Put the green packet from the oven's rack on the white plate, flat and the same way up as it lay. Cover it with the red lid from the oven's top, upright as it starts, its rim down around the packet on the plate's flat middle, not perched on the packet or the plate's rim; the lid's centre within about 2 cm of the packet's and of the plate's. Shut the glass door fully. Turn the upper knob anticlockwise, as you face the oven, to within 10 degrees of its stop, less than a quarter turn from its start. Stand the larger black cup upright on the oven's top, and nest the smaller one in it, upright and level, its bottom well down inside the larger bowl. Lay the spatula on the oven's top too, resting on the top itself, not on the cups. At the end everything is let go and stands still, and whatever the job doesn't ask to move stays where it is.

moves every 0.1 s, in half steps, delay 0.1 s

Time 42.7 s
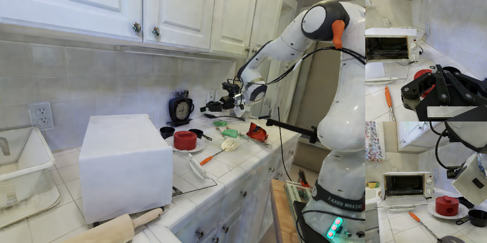C518 R523554478407525474473497596000e613465405

R509500469495496497500
R508506475495496497500
R507502479495496497500
R504498484
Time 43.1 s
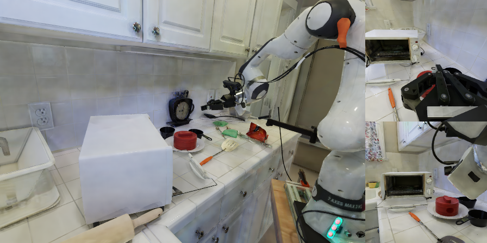C518 R524555476407525473472499596000e614464402

R503494488
R504492493
R503492497
R502494499
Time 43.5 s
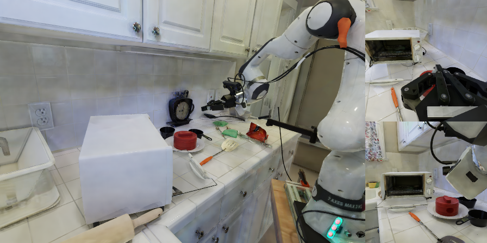C518 R524554475408526472471500596000e614464402

hold
hold
hold
hold
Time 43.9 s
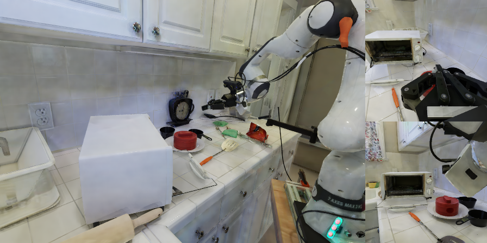C518 R524554474408526472471501596000e614463401

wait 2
R494510492501500496500e499498496
R483534467502498484500e495494485
R473566432502494467500e493490468
R467596397505492452500e492484449
R469610373510492441500e494480433
R481612366519492437500e501478420
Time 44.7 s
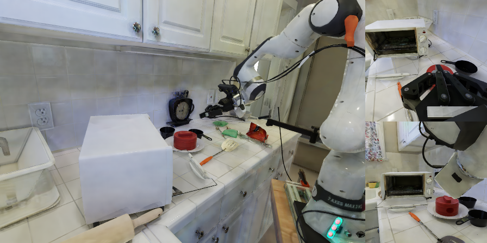C518 R520567462416544468467506594000e613462396

R497600374527492439500e508478416
R513580394532494446500e513480419
R523556423531496456500e515484428
R524532452525498471500e516488444
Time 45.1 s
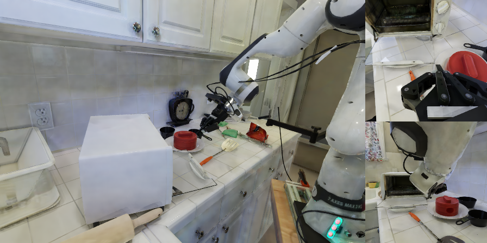C518 R519582444435571472464504593000e612460388

R521514480516500483500e513492464
R516502500510500494500
R513500507
R506500508
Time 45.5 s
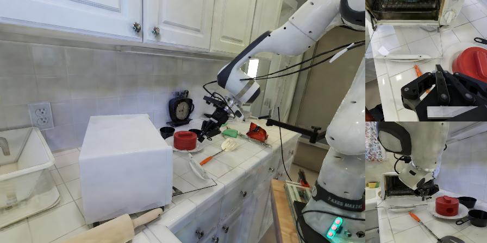C518 R521584441440576476463501593000e614459383

R504500507
R502500507
R501498504
hold
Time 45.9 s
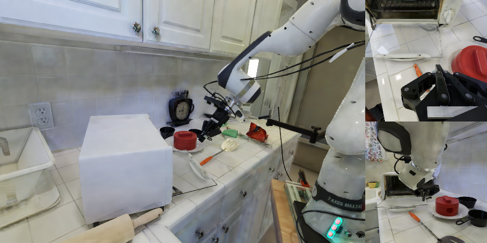C518 R522584441440576476464501593000e614459382

hold
hold
hold
hold
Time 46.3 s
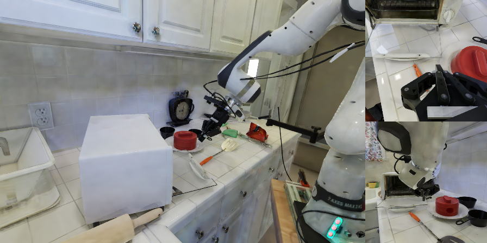C518 R521583441440577477463500593000e614459382

hold
R498516500
R496532499
R490556498
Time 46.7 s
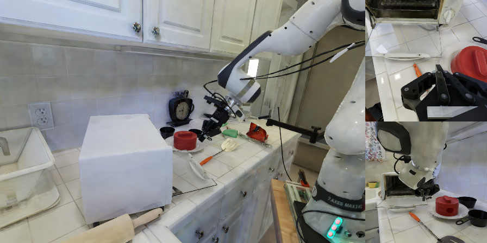C518 R522584441440577477463499593000e613459383

R484576496
R478588497
R476594498
R477582503
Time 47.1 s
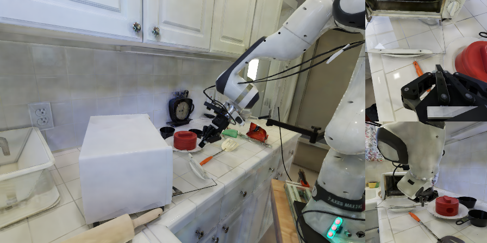C518 R522594440441577477463499593000e610460387

R474566506
R473542510
R472526512
R463514508
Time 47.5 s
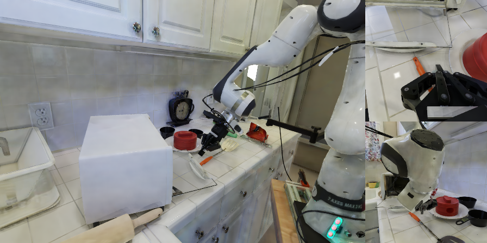C518 R522601439441577476462500593000e606462392

R456508502
R444506495
R437506489
R429508487
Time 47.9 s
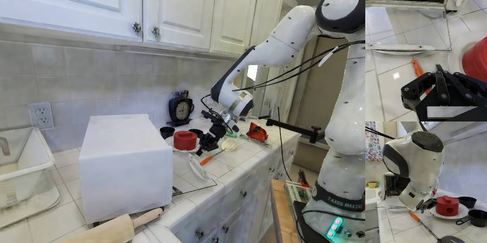C518 R518600438441577477461498592000e605463393

R427510487496506499500
R442512492496506499500
R457514498496506501500
R467498502493506504500
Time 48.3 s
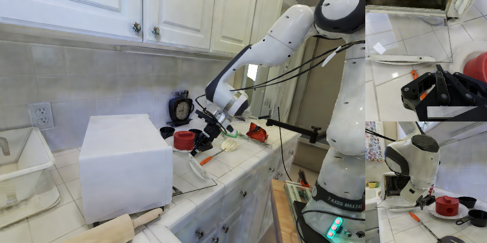C518 R512599436441577477461498592000e603463393

R470482505492508506500
R467458502491506512500
R461434499488506518500
R454412495487506521500
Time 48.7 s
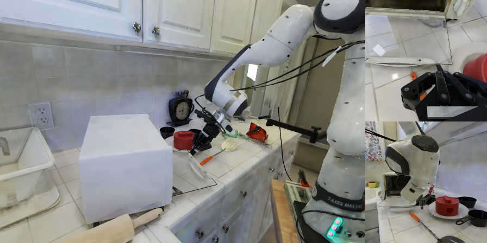C518 R511598436439576476462498592000e604463392

R450398492486504525500
R447396487486504525500
R448400485483504527500
R445406483483504527500
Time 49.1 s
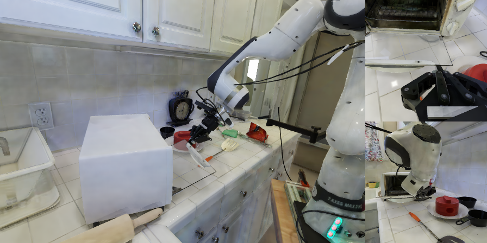C518 R506585435432568474462497592000e607461388

R440412484483504527500
R434420482484504525500
R430424481486504525500
R423430477486502525500
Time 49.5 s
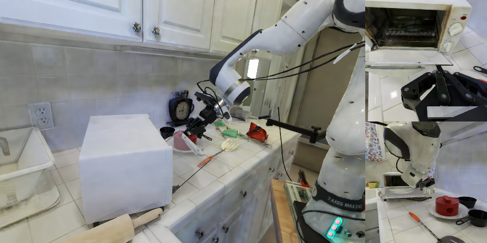C518 R499574432425559471463498593000e610460384

R416436474486502525500
R435430480488500526540
R455426489488500524540
R473444500489502518537
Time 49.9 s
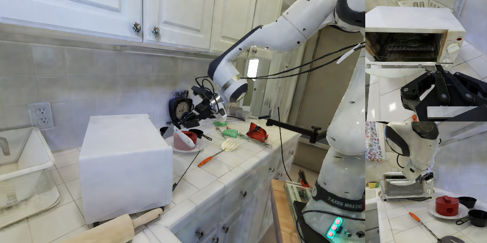C518 R491565428419550468463499593012e610460383

R483460504493502513528
R488474505494502509519
R488482505494502507511
R488486505494502507500
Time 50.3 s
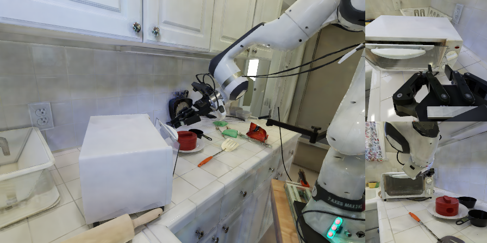C518 R490562428418547468463498593040e611459382

R488486505494502507500
R490490506495502505500
R491494504
R491498502
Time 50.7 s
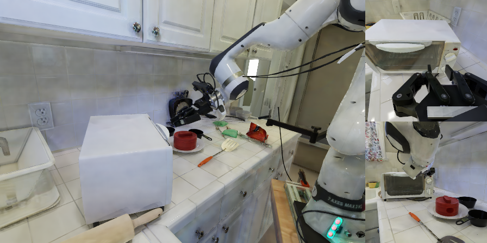C518 R490560429416544468464500593040e611459382

R492502498
R494504499
R496506499
R498506501
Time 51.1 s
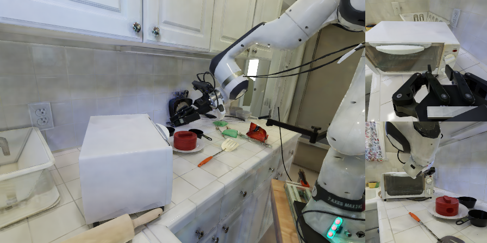C518 R489559429416544467464500593040e611459383

R498506501
R498504501
hold
hold
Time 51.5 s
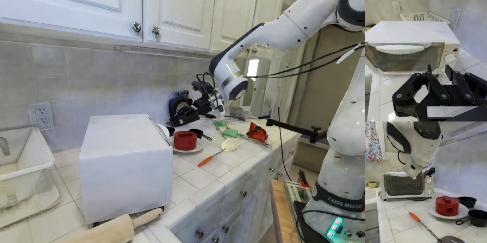C518 R489560429416544467464500593040e610460383

hold
R498500501498500500500e500500502
R490498506490500498500e493504513
R479496509478500497500e483508529
R470492515465500494500e470514546
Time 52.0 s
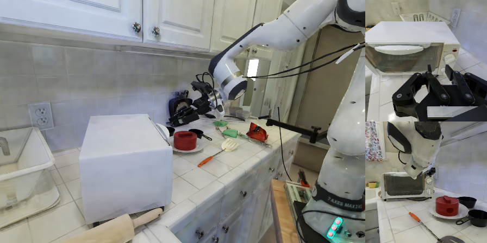C518 R488559429416543467464503593040e609460385

R462494522453496491500e460522564
R460500531444494486500e452530581
R462506540437494481500e446540596
R467514550432492475500e444550606
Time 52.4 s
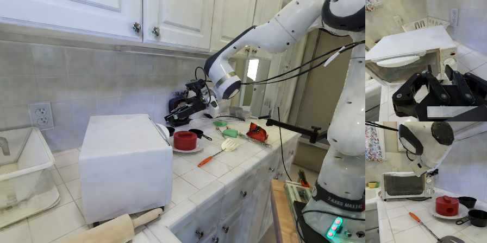C518 R482558432418537456465528589040e604463393

R477522552429490471500e445558610
R485528554430490467500e447566609
R496534552432490465500e452570606
R505538548437488462500e458572597
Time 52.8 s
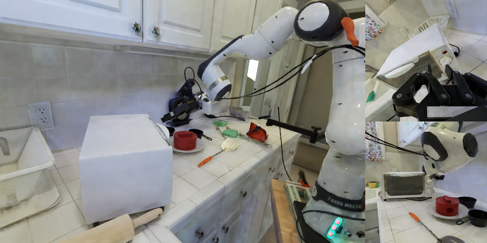C518 R479561439424530442469561573040e597470406

R514538545443488464500e464570588
R517534539451488466500e474564576
R519528531462490470500e482554559
R518518521473492477500e490538543
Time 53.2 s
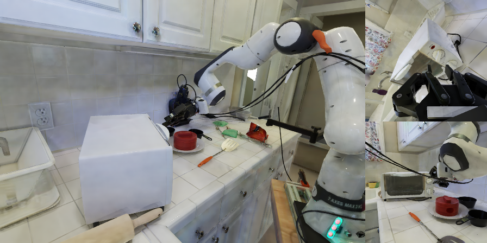C518 R481567445431526432478582553040e593479416

R514506512483492486500e496522526
R511498505492494492500
R512494503495494495500
R513494499497496495500
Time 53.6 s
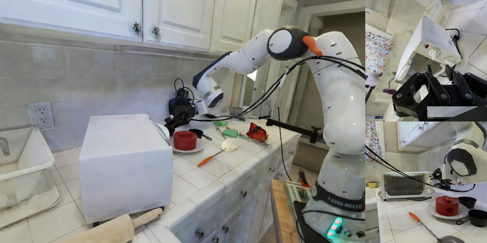C518 R481569446433525430481586548040e591482420

R515494499497496495500
R513496499
R510496500
R506496499
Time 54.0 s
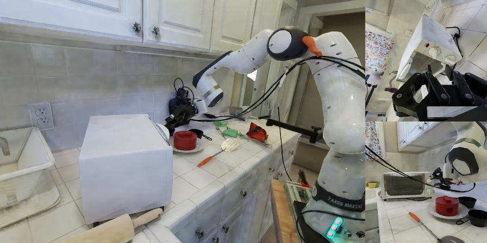C518 R482568446435525428482587547040e591482420

hold
hold
R499498496
hold
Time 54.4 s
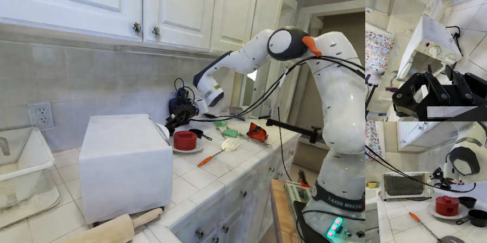C518 R483568446435525428482587546040e592482421

hold
hold
hold
R478502490
R454504479
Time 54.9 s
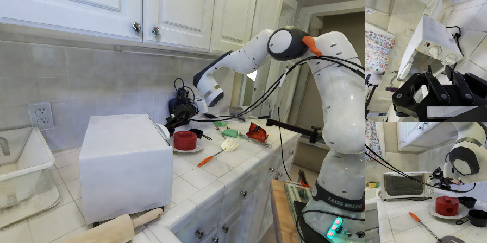C518 R482568446435525428482587546040e591482420

R439508471
R433512471
R434516476
R440516484
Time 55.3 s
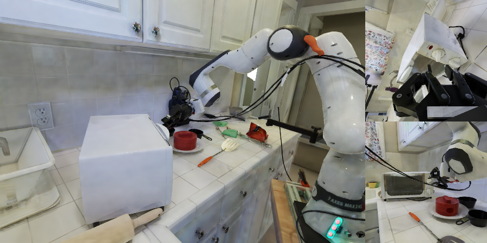C518 R476568440437526427482586547040e590483420

R456514496
R461514499
R465512500
R466512496
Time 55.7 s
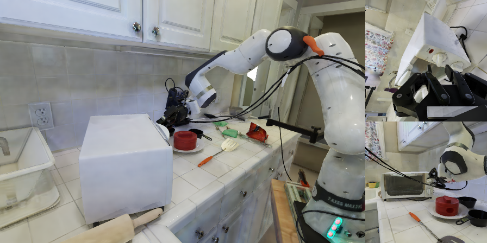C518 R473569438437526427482587547040e588484419

R465512494
R465514492
R465514492
R468512494
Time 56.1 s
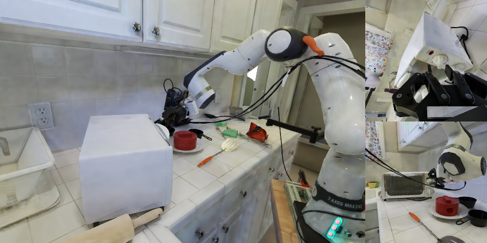C518 R470569436437526427482587547040e587484419

R471512499
R477510503
R478508505
R478508507
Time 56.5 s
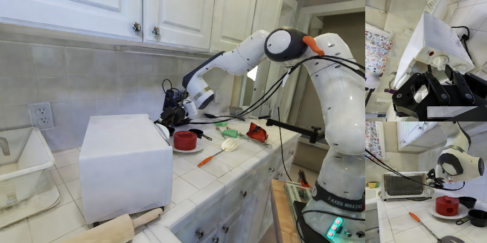C518 R470570435437526427482587547040e586484419

R478508507
R483508504
R489508503
R495506503
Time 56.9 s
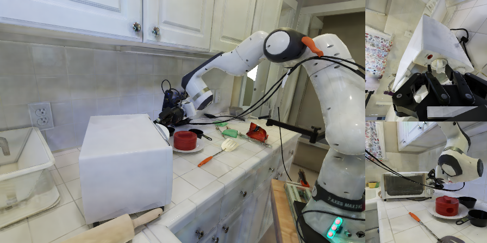C518 R467571436435525428482587546040e586485419

R499502504502500500460
R501500502502500500460
R502498500502500500463
R502498499500498500472
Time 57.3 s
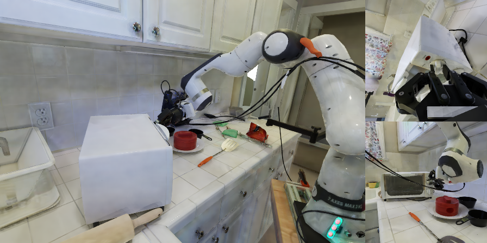C518 R467571436435525429483587547019e585486419

R503498497500498500481
R502500499500500500488
R502500499500500500488
R502500499500500500488
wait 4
R502500499509500504490
R502502499519500507490
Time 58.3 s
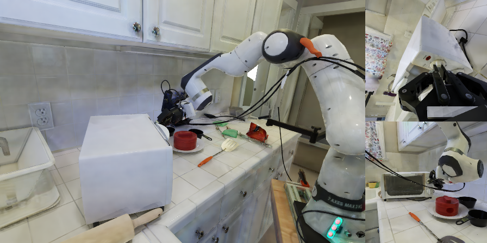C518 R467571436435525428482587547012e585485419

R502502499532500512490
R502502499542500514490
R502502500550502516490
R502502500554502517490
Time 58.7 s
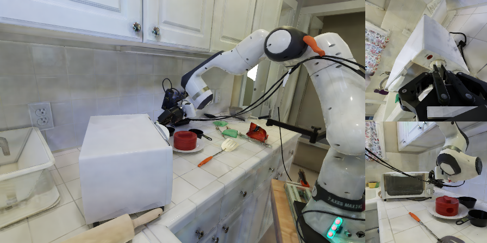C518 R467571436433530432475577559012e586482416

R502502500554502517490
R502504500554504517490
R500504500554504517490
R500504500551504518490
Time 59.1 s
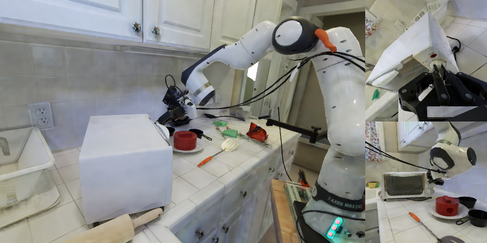C518 R467571436430540441468556576012e588477411

R500504502551506518490
R500504502551506518490
R500504502551506518490
R500504502549506518490
